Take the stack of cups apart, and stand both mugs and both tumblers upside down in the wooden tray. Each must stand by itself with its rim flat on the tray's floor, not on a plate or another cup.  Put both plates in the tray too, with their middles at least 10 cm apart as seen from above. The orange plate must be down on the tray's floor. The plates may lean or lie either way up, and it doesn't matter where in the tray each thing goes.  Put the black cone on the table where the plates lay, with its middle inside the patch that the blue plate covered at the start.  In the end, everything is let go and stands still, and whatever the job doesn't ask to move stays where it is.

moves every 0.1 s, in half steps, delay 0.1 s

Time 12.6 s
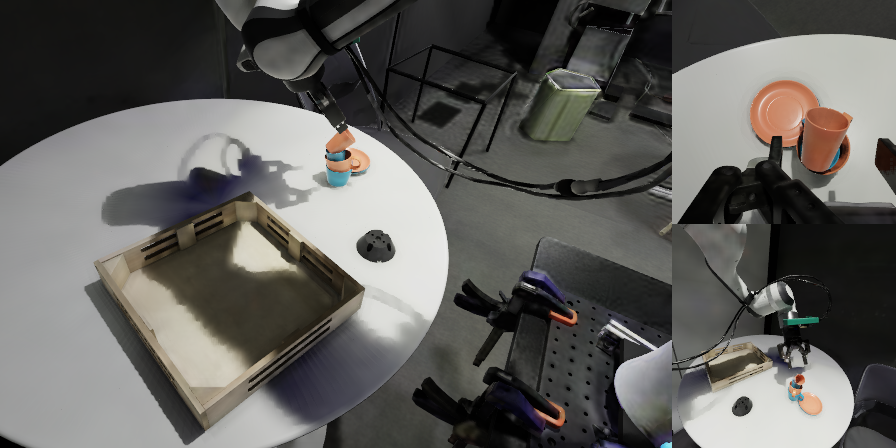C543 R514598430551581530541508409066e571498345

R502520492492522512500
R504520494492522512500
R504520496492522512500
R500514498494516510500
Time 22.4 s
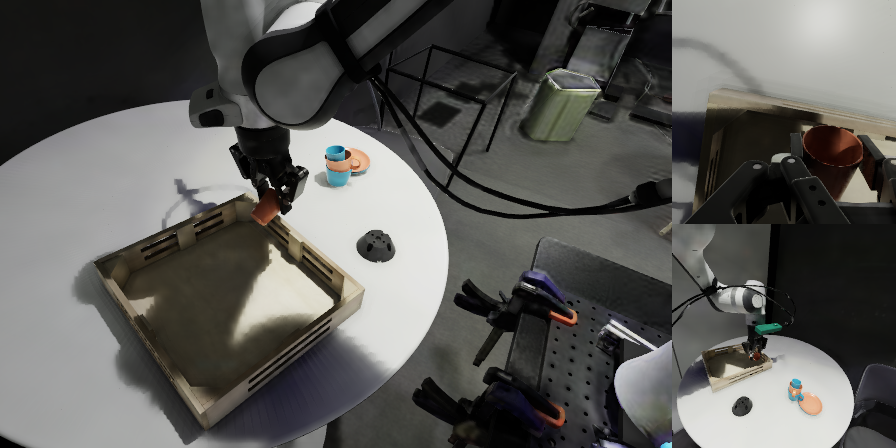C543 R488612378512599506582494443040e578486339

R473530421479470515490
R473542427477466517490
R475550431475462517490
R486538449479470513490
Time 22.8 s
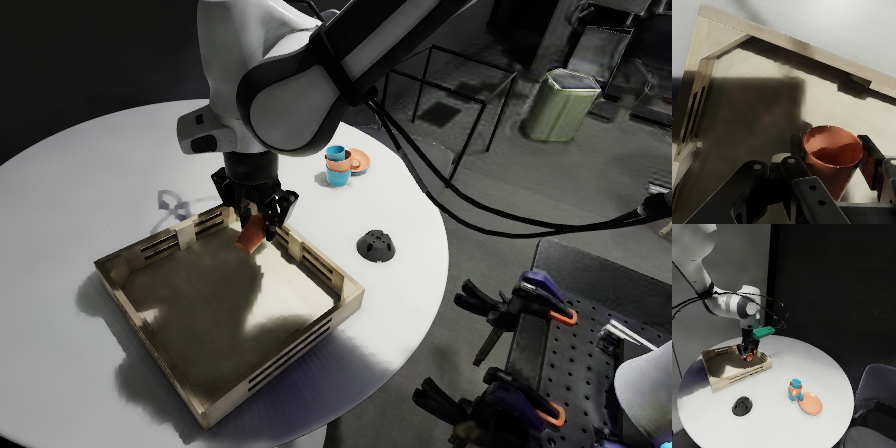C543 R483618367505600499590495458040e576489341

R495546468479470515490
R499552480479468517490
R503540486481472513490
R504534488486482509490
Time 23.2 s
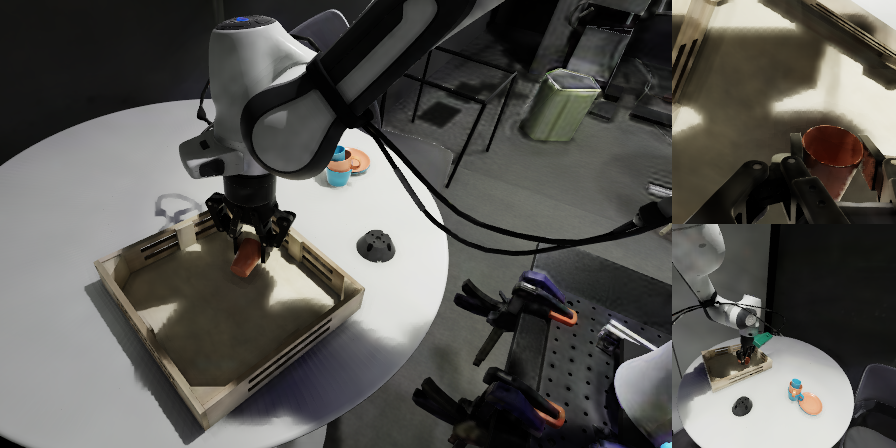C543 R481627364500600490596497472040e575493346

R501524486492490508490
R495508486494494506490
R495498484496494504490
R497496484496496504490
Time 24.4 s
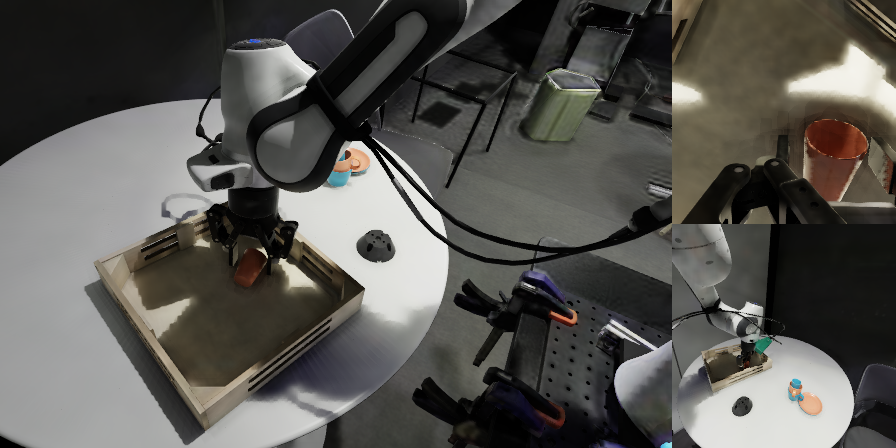C543 R481632362497599485598499478057e575497349

R506494500
R504494500
R504494500
R504494500
R504494500
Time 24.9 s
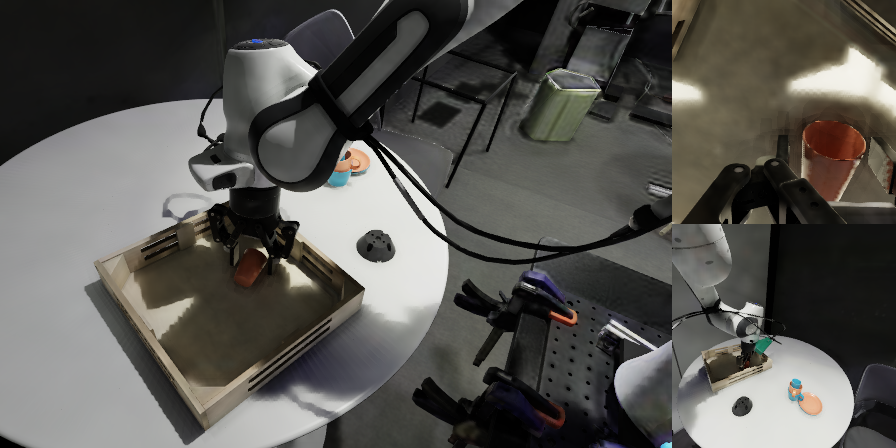C543 R481632362497599485598500478057e575497349

R504490502516500497500
R502488504530498493500
R502488502544498490500
R500488498555498488500
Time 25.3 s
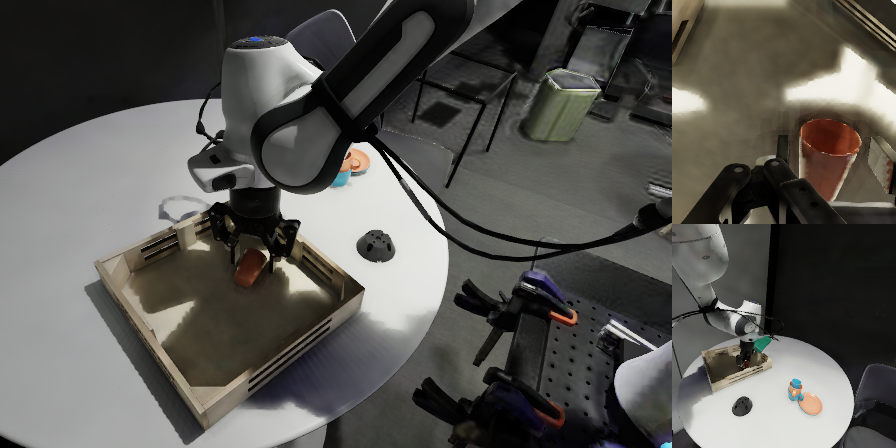C543 R482631362498600491598500479057e574495346

R498490496559498488500
R498492498558500490500
R500494500558500490500
R500496504558500490500
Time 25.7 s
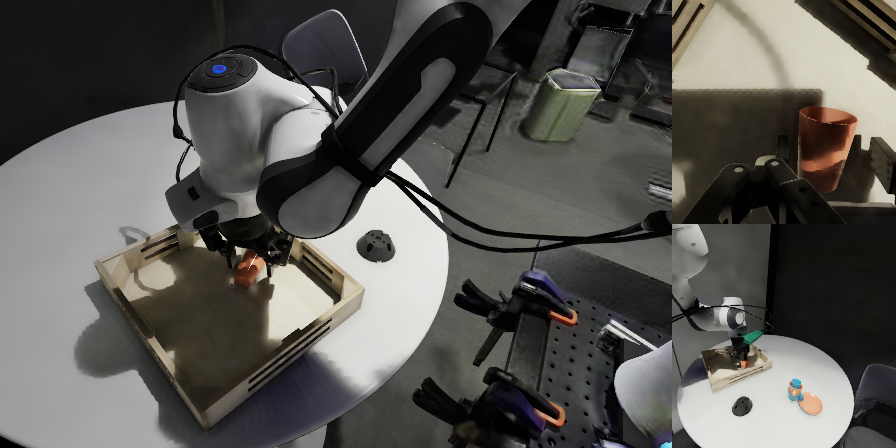C543 R481630359504598517598499481057e569492334

R502496506558500490500
R502494506561500489500
R500494506561500489500
R494494508563500489500
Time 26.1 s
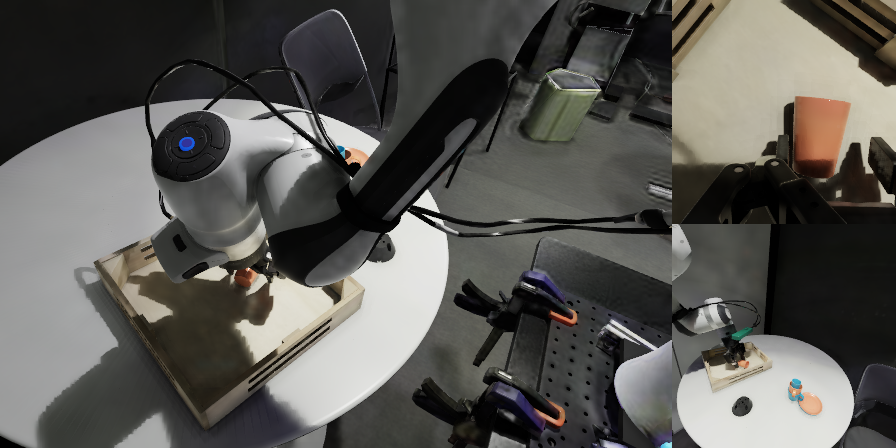C543 R482629357508591541599500483057e565492322

R488498509562500491500
R480500511564498491500
R474502511564498493500
R470502511566496493500
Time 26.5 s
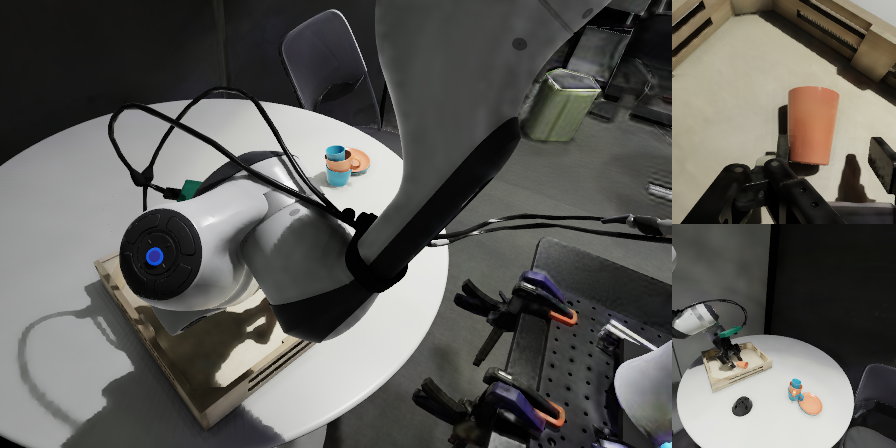C543 R485629354513577563599497484057e561494311

R465502515550498498500
R463500516536498501500
R465496523524498503500
R467492527518500505500
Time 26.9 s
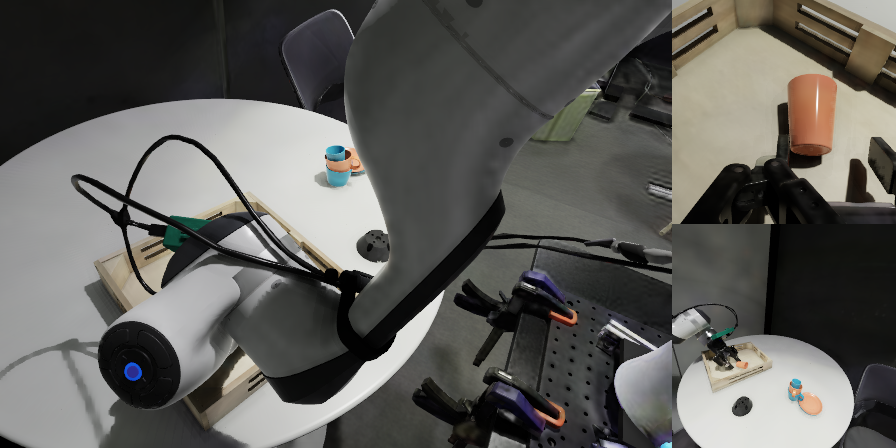C543 R485630353515564576599496484057e557500304

R471490525516500505500
R471492519516500505500
R475498513514498505500
R482502505510498502500
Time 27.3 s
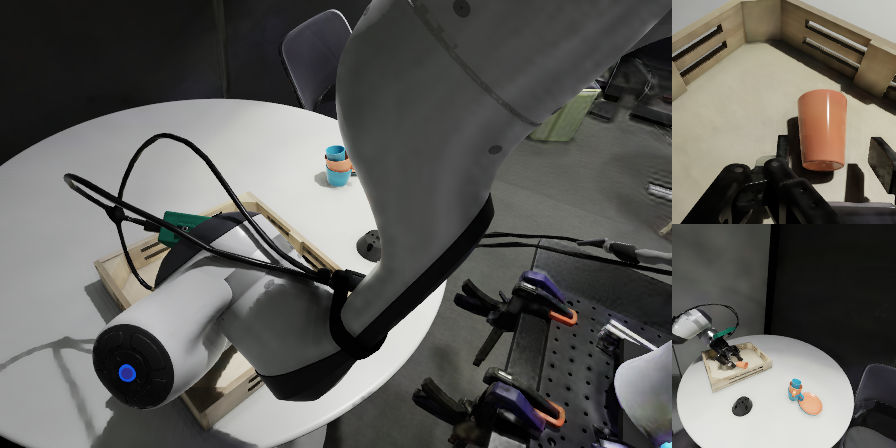C543 R483629355514561578599498484057e556502303

R490502502
R496500500
hold
R502496500
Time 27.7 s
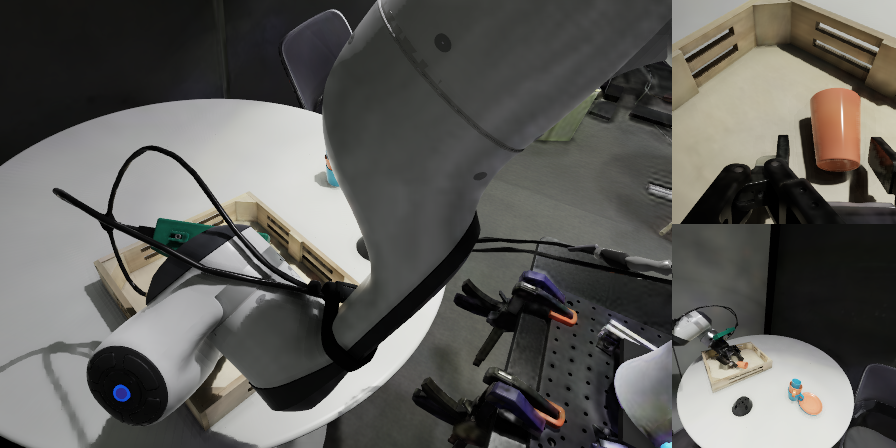C543 R481629356513558581599499485057e555504302

R504496500
R504496500
R504498498
R504498498
R504498498
R504498498
R504498498
R510498500498504500500
R516498503498506500500
R522498503498510500500
R520498503498510500500
R518500501496508500500
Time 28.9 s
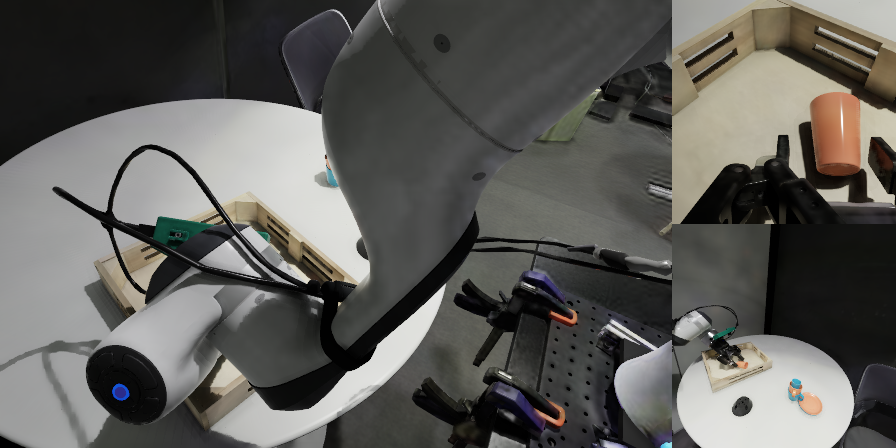C543 R481629356514557581599499484057e555504302

R516500499496508500500
R516502497494508500500
R514502497494506500500
R514502497496506500500
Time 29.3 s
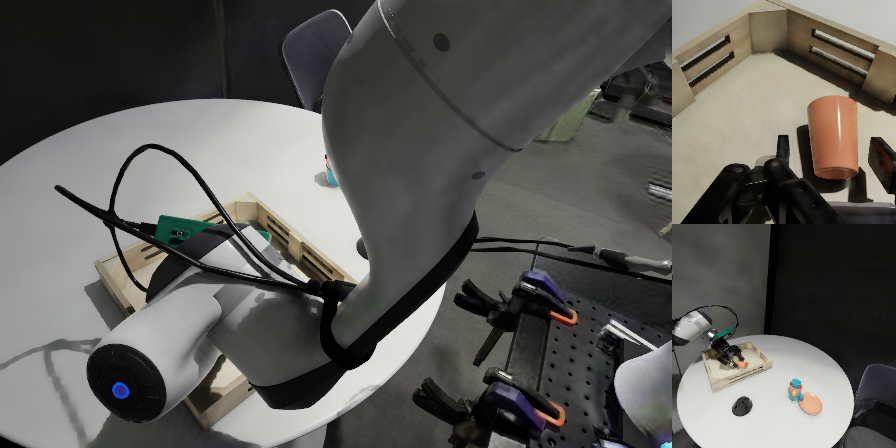C543 R482629357515557581598499483057e555504302

R512500497496504500500
R508500496
R504500496
hold
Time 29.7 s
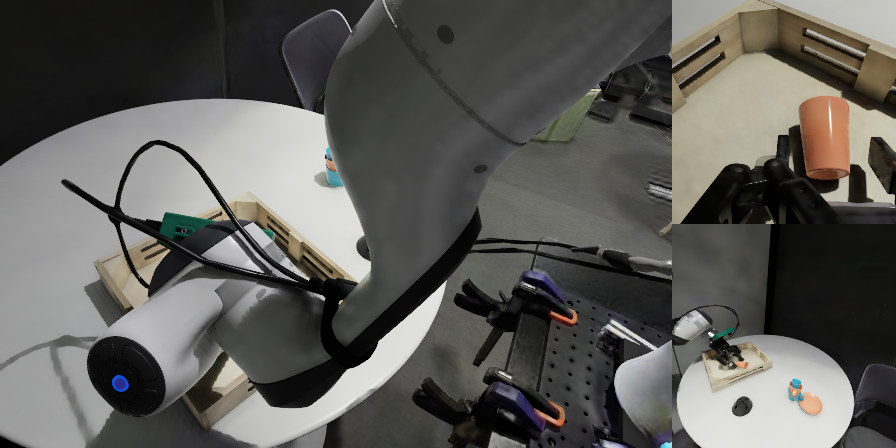C543 R483629357516558580598499480057e555504303

hold
hold
hold
hold
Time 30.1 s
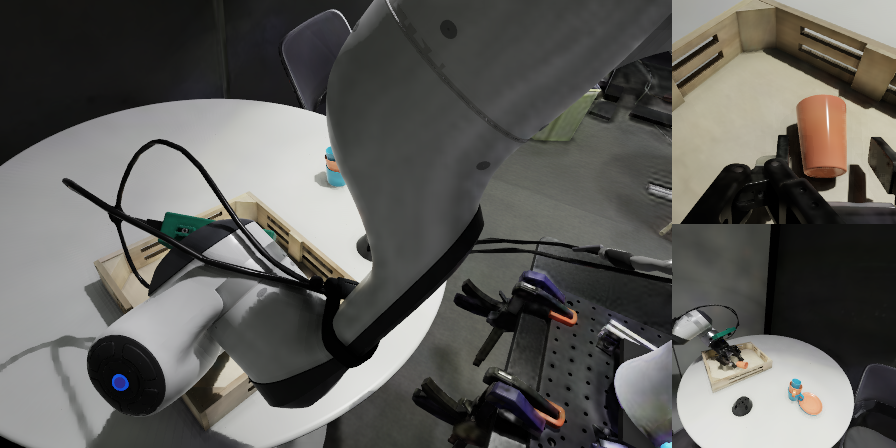C543 R483629356517558580598499480057e555503303

hold
R498502502500500500460
R498502502500500500460
R498502502500500500460
R498502500500500500460
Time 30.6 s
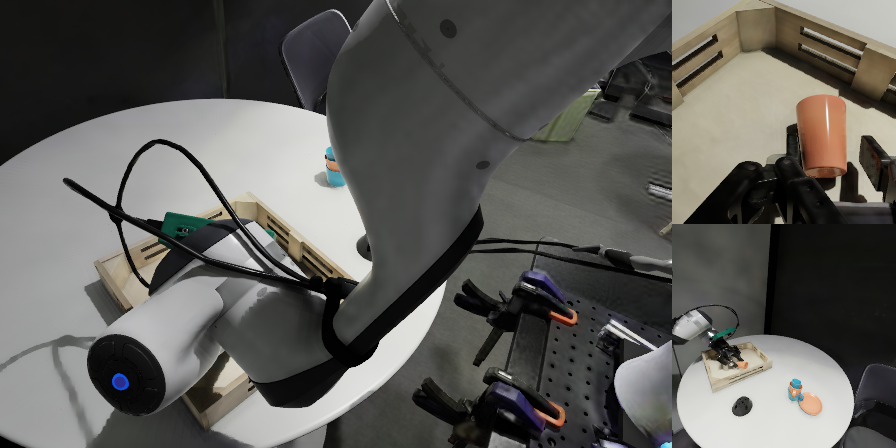C543 R483629356517558580598499480041e555503303

R498502500500500500463
R498502500500500500468
R498502500500500500468
R498502500500500500468
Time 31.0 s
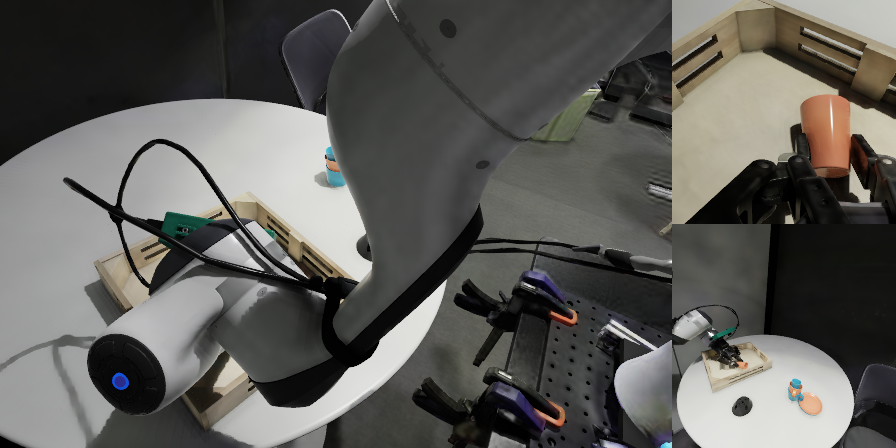C543 R483629356517558580598499480032e555503303

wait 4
R490472500492502504490
R484444497484504507490
R472438495469506513490
R464442495459506518490
R464458497453506522490
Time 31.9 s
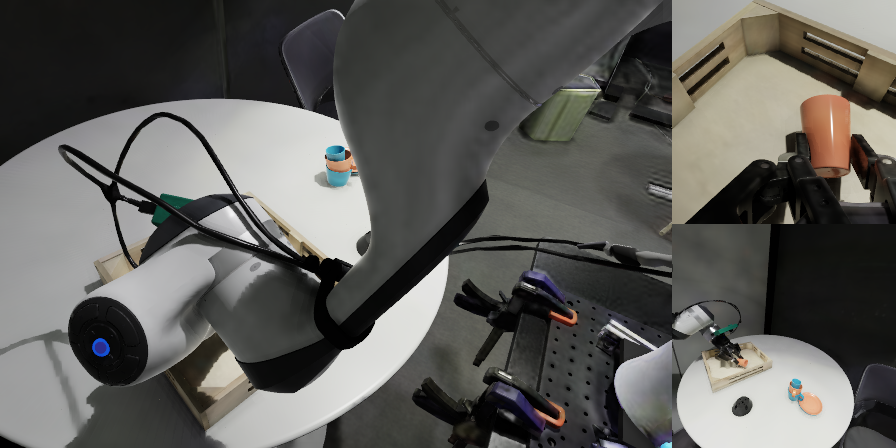C543 R480624356517565574597501477032e557500306

R468472497451506522490
R474484493451508520490
R474488489451508520490
R473488485453506522490
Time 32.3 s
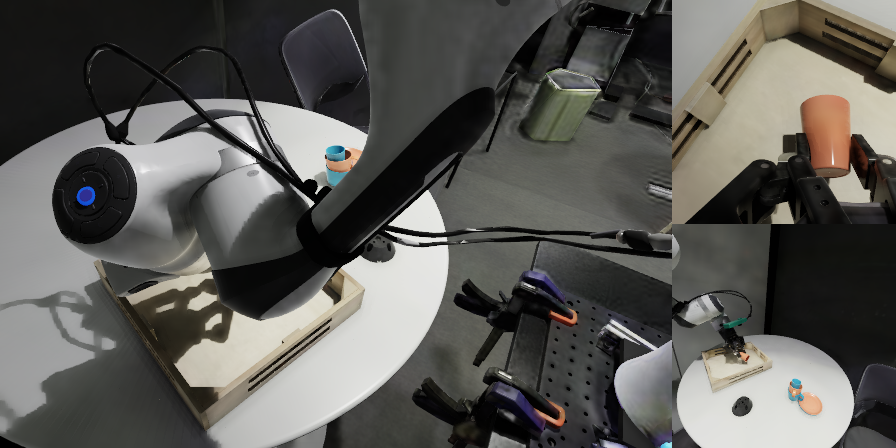C543 R474619356512582555596505471032e562494314

R469488485453506522490
R469488485453506522490
R469490485453506522490
R467492487453506522490
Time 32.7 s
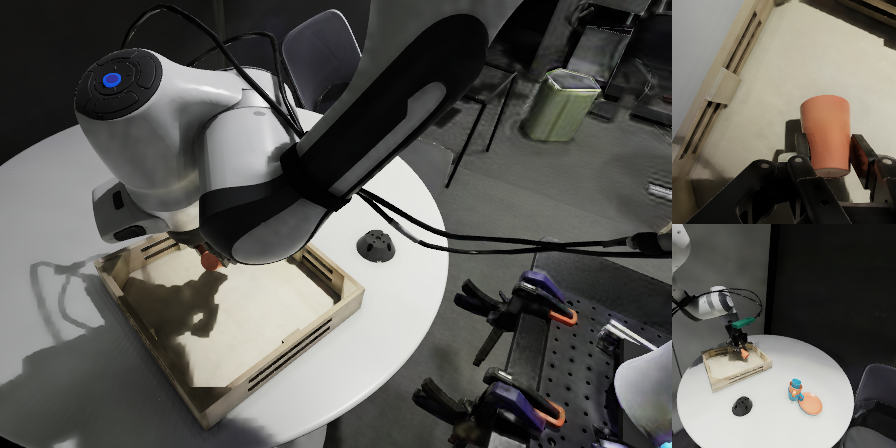C543 R468618355504594533593508465032e565492322

R464494489455508522490
R460496488455508522490
R456498488455508522490
R450504488455506522490
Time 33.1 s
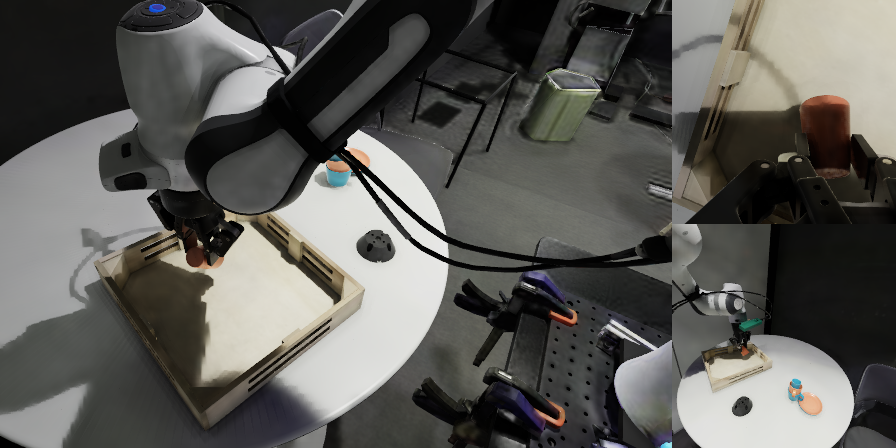C543 R464616353495599509590508458032e568491331

R446512490453506522490
R442518492453508524490
R440522494453508524490
R438522493453508524490
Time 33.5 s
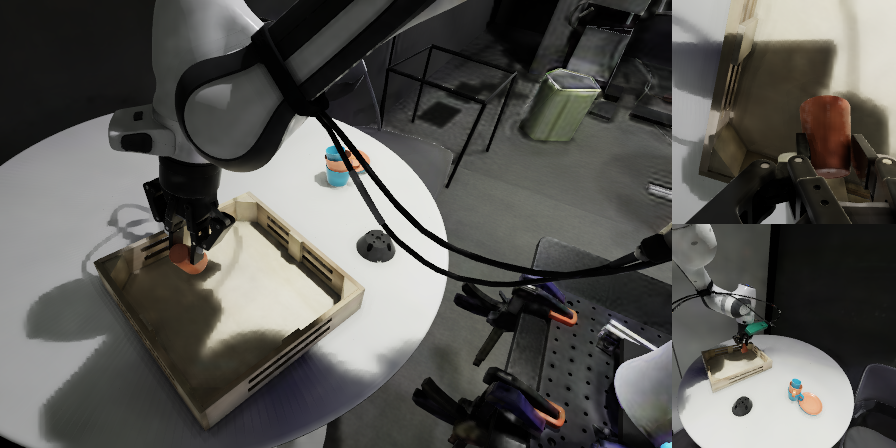C543 R459614352485598485587507452032e570494340

R436522491453508524490
R436524491453510524490
R440528492453510524490
R452536492459508520490
